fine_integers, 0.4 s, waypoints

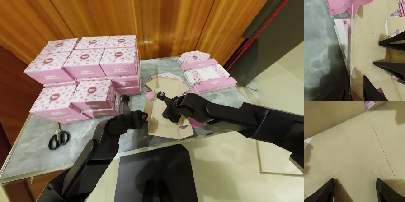R 409 -53 19, 22 33 -92, 84 -55 1, 51. L 377 61 54, 49 -59 -64, -13 -78 61, 21. Base. Camera 220 25 457, 50 0 -86, 0 -100 0
40878,-5300,1928,-25562,-13839,-5338,5133,37664,6125,5377,23642,619,6911,2070,0,0,0

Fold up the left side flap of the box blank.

40785,-5479,1517,-25667,-13861,-5056,5240,37724,6015,5135,23669,619,6871,2092,0,0,0
